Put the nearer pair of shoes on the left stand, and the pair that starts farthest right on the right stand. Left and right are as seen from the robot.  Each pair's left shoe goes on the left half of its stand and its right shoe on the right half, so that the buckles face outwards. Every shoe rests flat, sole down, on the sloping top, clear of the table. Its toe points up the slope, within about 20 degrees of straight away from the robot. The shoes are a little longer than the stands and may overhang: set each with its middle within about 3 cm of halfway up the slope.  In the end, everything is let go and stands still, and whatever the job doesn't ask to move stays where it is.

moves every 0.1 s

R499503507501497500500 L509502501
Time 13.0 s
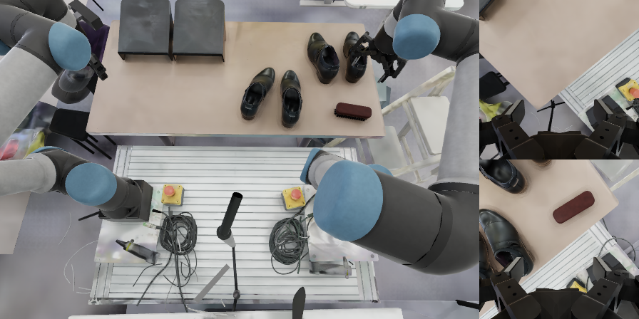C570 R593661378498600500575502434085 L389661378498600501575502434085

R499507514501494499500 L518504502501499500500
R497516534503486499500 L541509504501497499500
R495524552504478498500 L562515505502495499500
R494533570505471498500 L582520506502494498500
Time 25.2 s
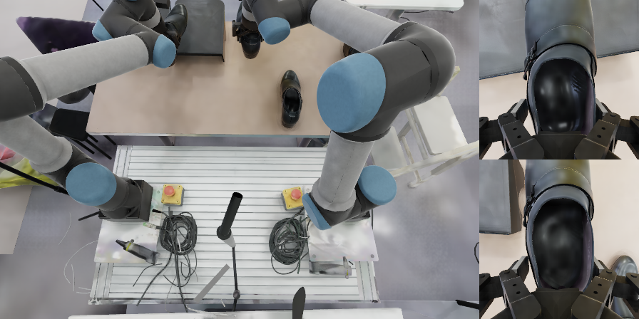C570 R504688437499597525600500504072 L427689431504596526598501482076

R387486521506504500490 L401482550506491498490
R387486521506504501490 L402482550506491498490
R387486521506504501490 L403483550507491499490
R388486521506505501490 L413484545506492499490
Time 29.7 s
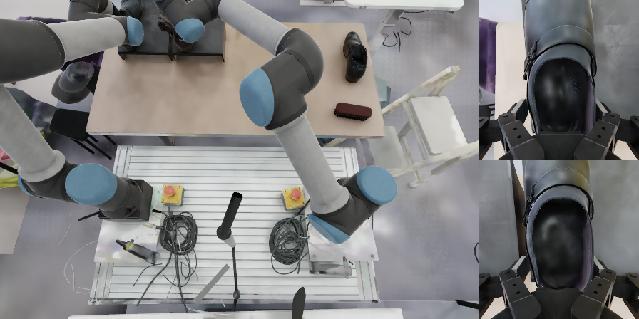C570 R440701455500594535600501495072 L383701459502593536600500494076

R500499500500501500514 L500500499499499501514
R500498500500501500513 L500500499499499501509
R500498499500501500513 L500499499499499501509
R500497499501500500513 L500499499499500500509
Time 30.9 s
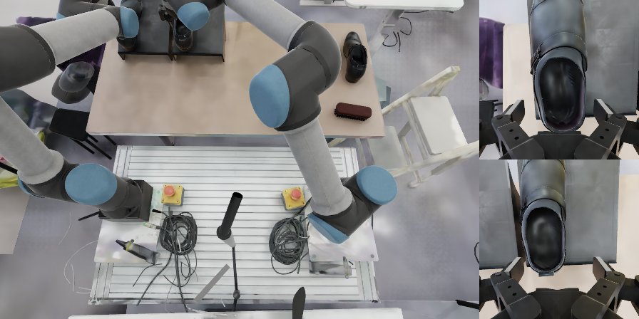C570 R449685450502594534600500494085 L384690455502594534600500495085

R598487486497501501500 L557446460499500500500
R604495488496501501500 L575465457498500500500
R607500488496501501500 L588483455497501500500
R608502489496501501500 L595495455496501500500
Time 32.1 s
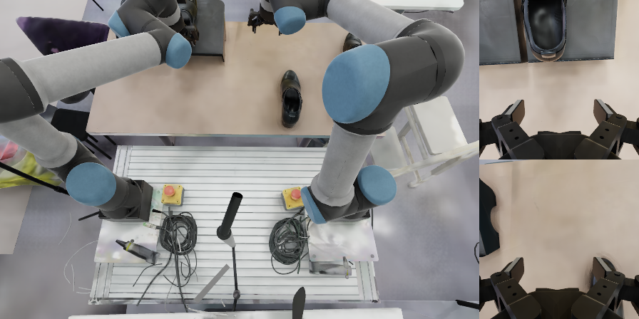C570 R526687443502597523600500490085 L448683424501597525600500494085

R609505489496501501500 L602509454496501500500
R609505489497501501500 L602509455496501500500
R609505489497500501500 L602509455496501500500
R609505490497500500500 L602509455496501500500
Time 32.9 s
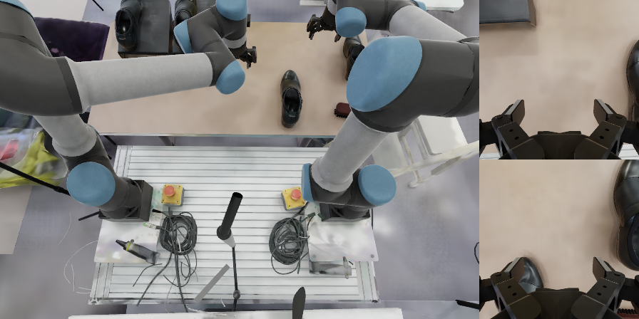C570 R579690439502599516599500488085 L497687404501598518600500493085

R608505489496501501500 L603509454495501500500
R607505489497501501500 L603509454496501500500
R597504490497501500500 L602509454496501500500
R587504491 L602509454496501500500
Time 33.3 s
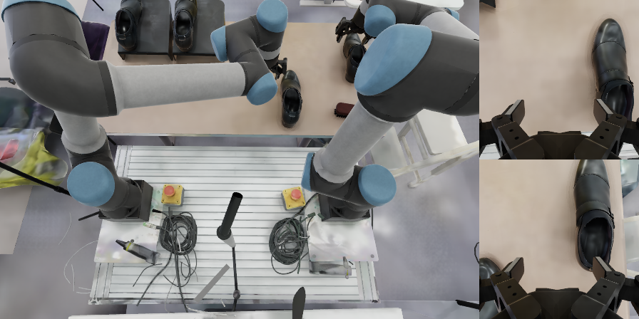C570 R605692437501599512599500487085 L521690393501599515600500492085

R568503493498500500500 L592508458496501500500
R552502495 L583508462496500500500
R535501498 L565506470497500500500
R523500499 L550505477
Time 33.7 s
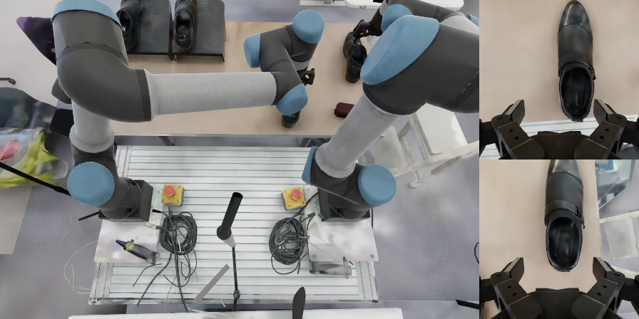C570 R619693435501599511599500487085 L541691385501599512600500492085

R513500501 L534504484
R507499501 L523503489
R504499502 L514502493
R502499502 L508501496
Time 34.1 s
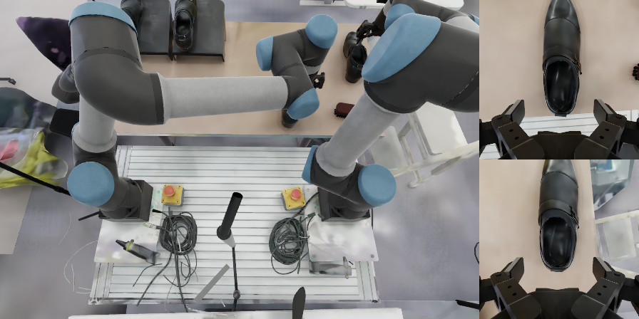C570 R621693435501599510599500487085 L548692382501599511600500492085

R501499502 L505501497
R500499502 L503500498
R500499502 L502500499
hold
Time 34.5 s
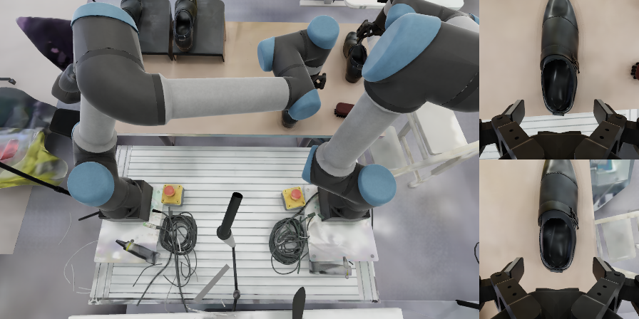C570 R621693435501599511599500487085 L549692381501599511600500492085

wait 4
R500509500 L500508500
R499517500 L500517500
R499534500 L500534500
R499549499 L500550499499501501500
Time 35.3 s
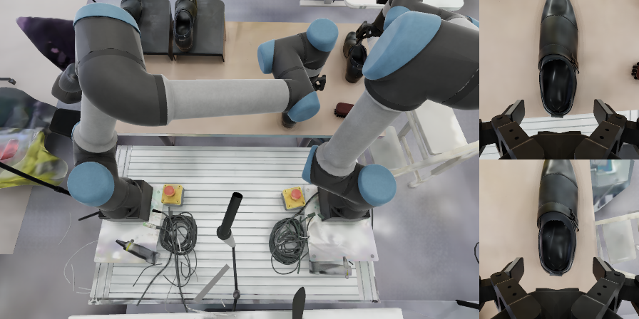C570 R621696436501599511599500487085 L549695381501599511600499492085

R498558499 L500558499
R498562498 L499562499
R498559498 L499559500
R498554497 L498554500
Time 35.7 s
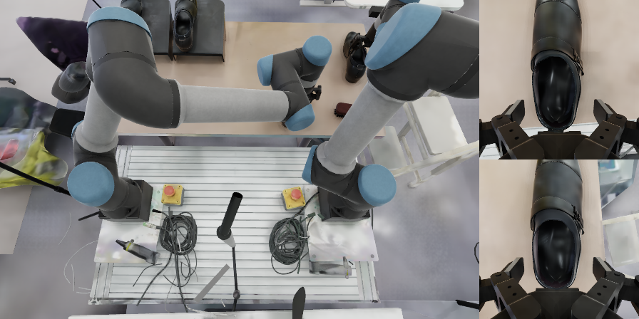C570 R622709436501599511599500487085 L549709381501599510600500491085

R498545497 L498545500
R498538497 L498538500
R498528497 L498528500
R498521497 L498521500
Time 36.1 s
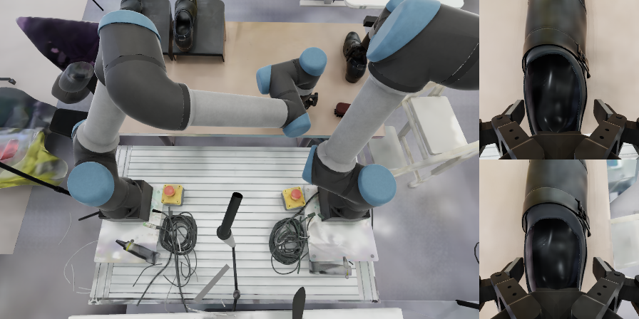C570 R621718436501599511599500487085 L549718381501599510600500491085

R498513497 L498514500
R498509497 L498509500
R499505498 L498505500
R499504498 L498503500
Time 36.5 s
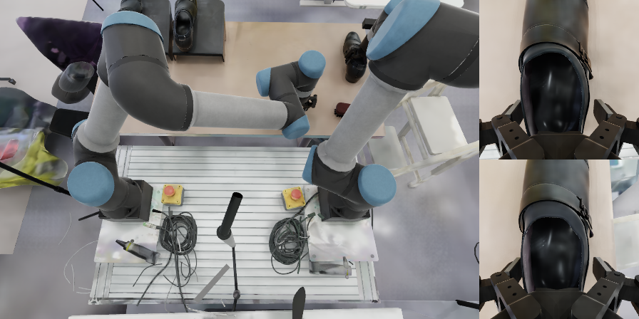C570 R621720436501599511599500487085 L549720381501600510600500491085

R499503498499500500460 L498502500500500500460
R499502498499500500460 L498500501500500500460
R499501498499500500460 L499500501500500500460
R499501498
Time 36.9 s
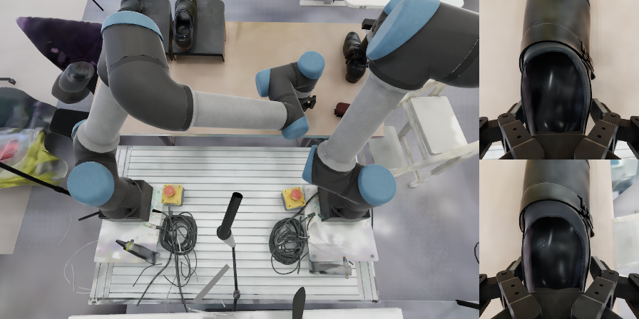C570 R621721436501599511599500487077 L549721381501600510600500491075

R499500498499500500460 L500498501500499500460
R499500498499500500460 L500498501500499500460
R499500498499500500460 L500498501500499500460
R499500498 L500498501500500500460
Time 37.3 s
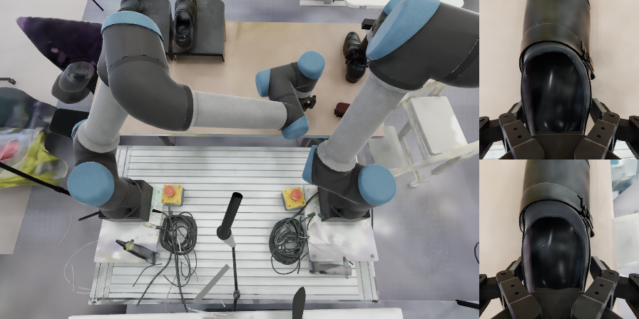C570 R621721436502599511599500487077 L549721381501600510600500491075

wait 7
R499492498 L500489501
R499483498 L500480501
R497460499 L498456502
R495438501 L497433503
R476427505502500500490 L482418510502499499490
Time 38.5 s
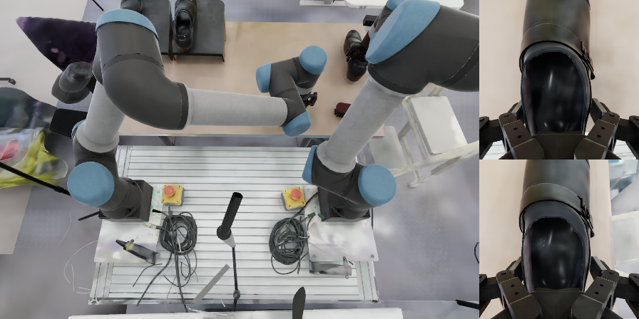C570 R620714435501600509599500487077 L548714381500600510600501491075

R457423507503499500490 L468410518
R433437510505499499490 L447421528504498499490
R416451512506498499490 L430434537504498499490
R404464513506498499490 L417449543505498499490
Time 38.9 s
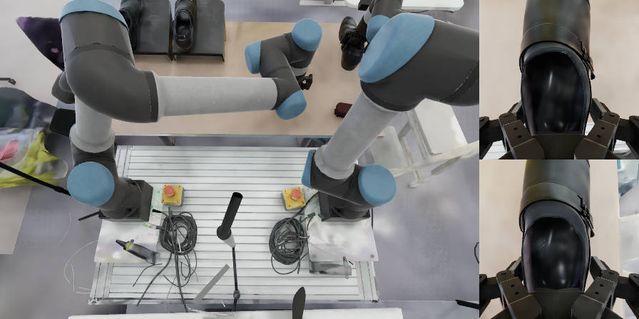C570 R606700437501599512599500488077 L537696387500599512600501492075

R398473514506497499490 L409461547505498499490
R394477514507497499490 L404468549506498499490
R393480515507497499490 L402471550506498499490
R392480515507497499490 L401473550506498499490
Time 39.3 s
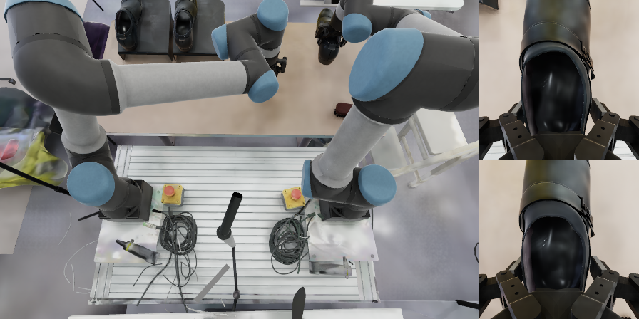C570 R581696440501599516600500491077 L515689398500599516600501494075

R392481515507497499490 L401474550506498499490
R392482515507497499490 L401474550506498499490
R391483515507497500490 L401475550506498498490
R391484515507497500490 L401475550506498498490
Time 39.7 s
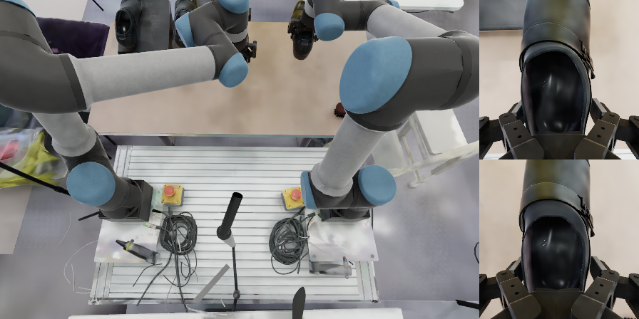C570 R556692443502598521600500493077 L491684410500598520600501495075

R391484515507497500490 L401475550506498499490
R391484515506497500490 L401475550506498499490
R391484515506497499490 L400475550506498499490
R391484515506497499490 L400475550506498499490
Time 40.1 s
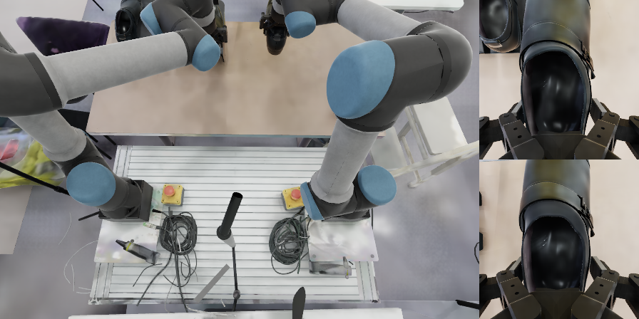C570 R530689446501597525600500496077 L468679422500597524600500497075

R390484515506497499490 L400475550506498499490
R390484515506497500490 L400474550506498499490
R390484514506497500490 L400474550506498499490
R391484514506497500490 L401475549506498499490
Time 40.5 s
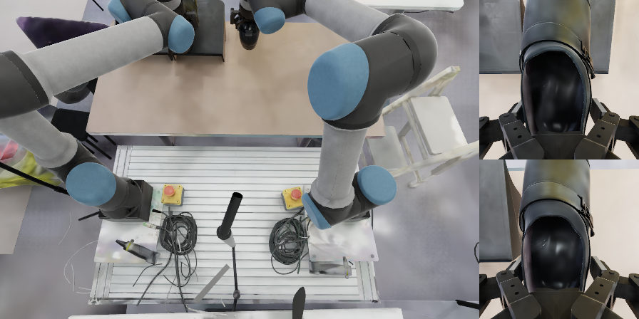C570 R504686449501596529600499498077 L444675433500596528600500499075

R392485513506497500490 L402475549507498499490
R403486512506498500490 L411476545506498499490
R413487511505498500490 L420477541506498499490
R432489509504499500490 L437481532505498499490
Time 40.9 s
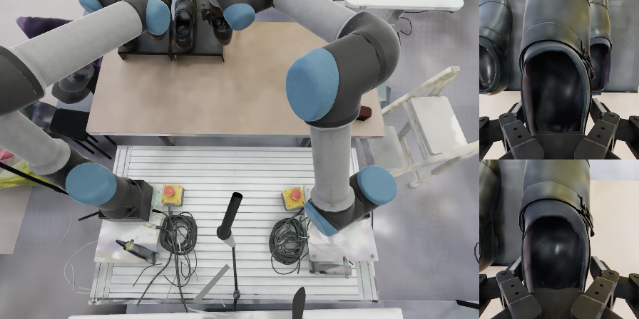C570 R480684451501594533600499500077 L422670444500595532600500500075

R448491507504499500490 L452484525504499499490
R465493505 L468488517503499500490
R477494504 L480490512
R487495503 L489492508
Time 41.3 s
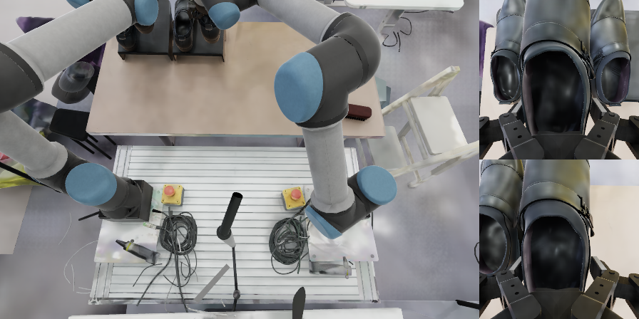C570 R470683452501594535600499501077 L412668448500594534600500501075

R493495502 L494494506
R496495502 L497495504
R498496502 L499495503
R499496502 L499495502
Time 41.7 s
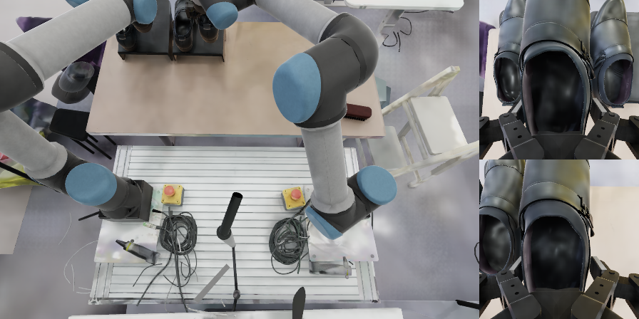C570 R469683452501593536600499501077 L411668449500594534600500501075

R499496502 L500495502
R500497501 L500496502
L500497502
L500498501
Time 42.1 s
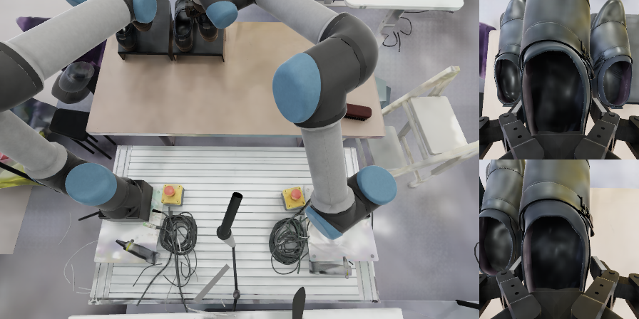C570 R469682453501593536600499501077 L411667449500594534600500501075

hold
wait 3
R500504501 L500507501
R500508502 L500515503
R500520505 L500532508
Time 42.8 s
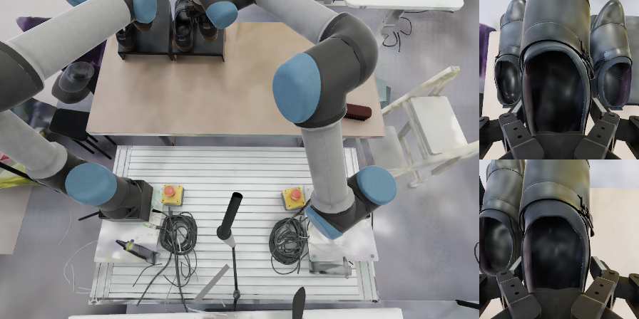C570 R468682453501593536600499501077 L411667450500594535600499501075

R500531508 L500548511
R500540510 L500561515
R500545512 L500569516
R500543511 L500571516
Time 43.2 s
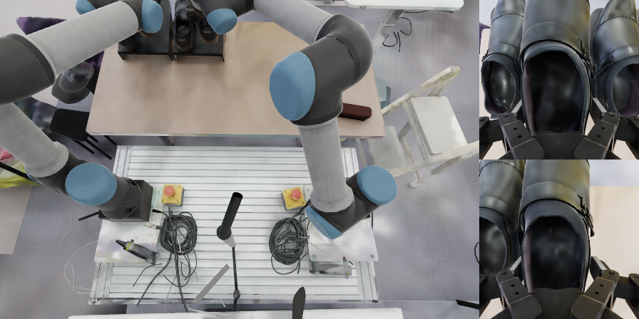C570 R468689455501593537600499501077 L411680454500594535600500501075

R501539510 L499571516
R501533508 L499562513
R501528506 L499554511
R501523505 L500543508
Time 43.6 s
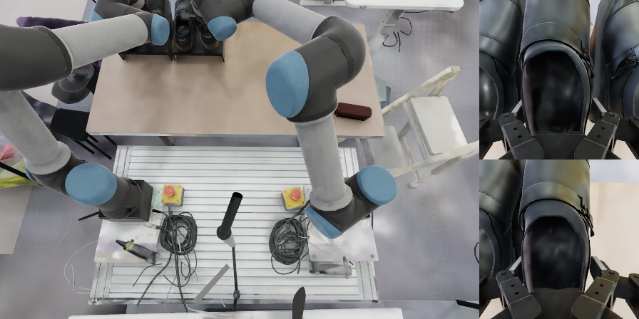C570 R468697457501593537600499501077 L411694457500594535600500501075

R501519504 L500534506
R501515503 L500525503
R501513502 L500519502
R501510501 L500513500
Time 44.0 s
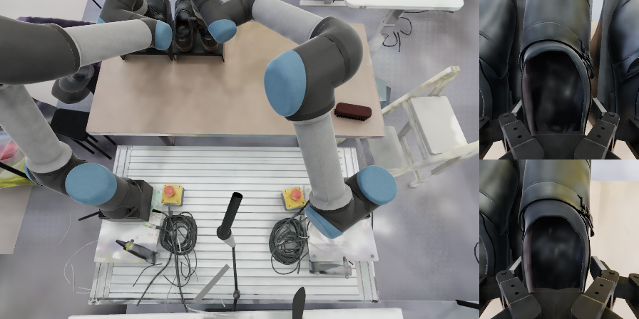C570 R468700458501593537600499501077 L411700459500594535600500501075

R501508501 L500509499
R501506500 L500507498
R501505500 L500506498
R501505500 L500505498
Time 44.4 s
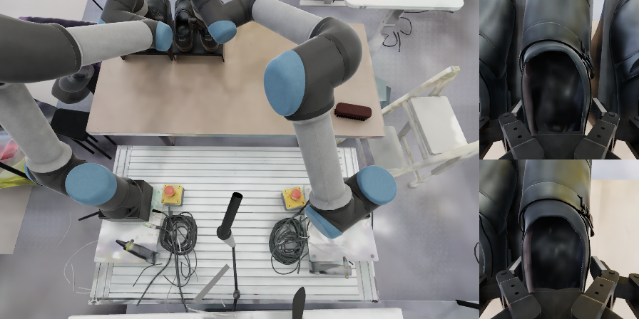C570 R468701458501593536600499501077 L411701459500594535600500501075

R501503500 L500504498
R501502500 L500503499
hold
hold
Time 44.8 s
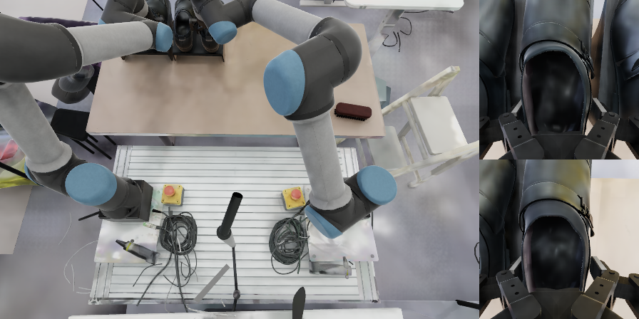C570 R468702458501593536600499501077 L411702459500594535600500501075

hold
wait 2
R500498500500500500514 L500499500500499499514
R500498500500500500508 L500499499500499499510
R500497500500500500508 L500498499500499500510
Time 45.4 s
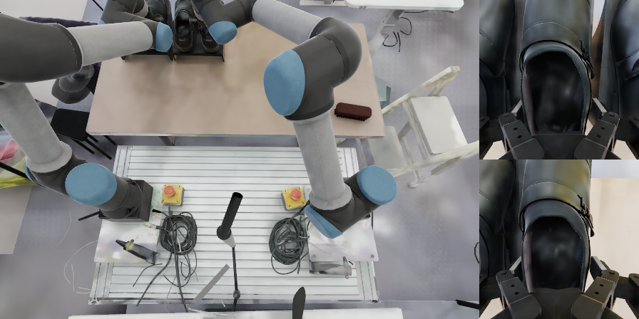C570 R468702458501593536600499501077 L411702459500594535600499502075

R500497500500500500508 L500498499500500500510
R500490498500500500508 L499491498500500500510
R499483496 L499484496
R499462491 L499463491
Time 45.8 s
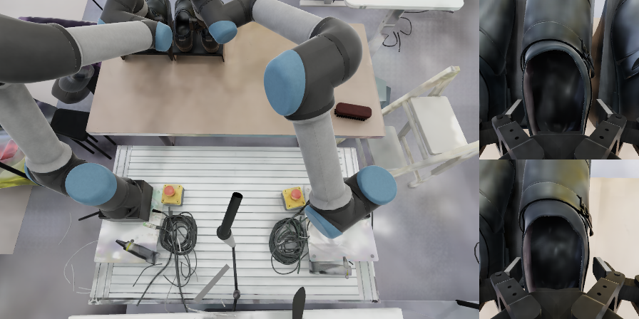C570 R469701458501593536600499501085 L411701458500594534600499502084

R499443486 L500444487
R498427482 L500428483
R498416479 L501417481
R498420479 L500420481
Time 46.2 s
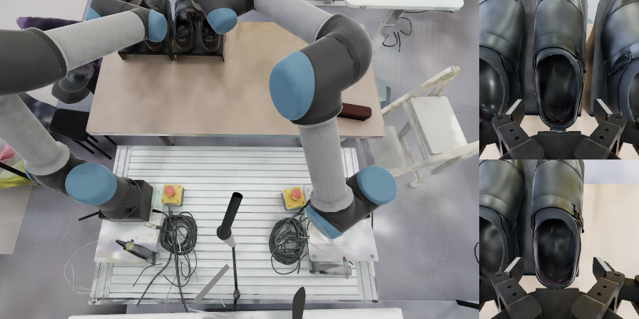C570 R469687454501594535600499501085 L411687454500594534600499502084

R498426481 L500426483
R498441484 L500441486
R499453488 L500454490
R499467491 L501467493
